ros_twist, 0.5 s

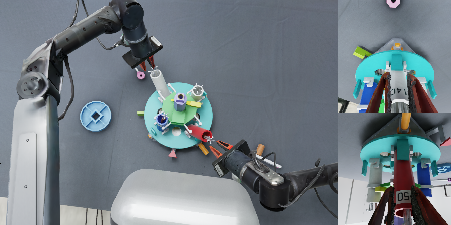R 310 -95 170, 50 48 -72, -69 72 0, 16. L 528 123 162, -18 -18 -97, 69 -73 0, 16. Camera 159 23 1027, 26 3 -96, 10 -99 0

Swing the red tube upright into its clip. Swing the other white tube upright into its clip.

right_twist: {linear: {x: 0.000, y: 0.002, z: -0.001}, angular: {x: 0.00, y: 0.00, z: 0.00}}
right_gripper: {position: 0.016}
left_twist: {linear: {x: 0.000, y: 0.002, z: 0.001}, angular: {x: 0.00, y: 0.00, z: 0.00}}
left_gripper: {position: 0.016}
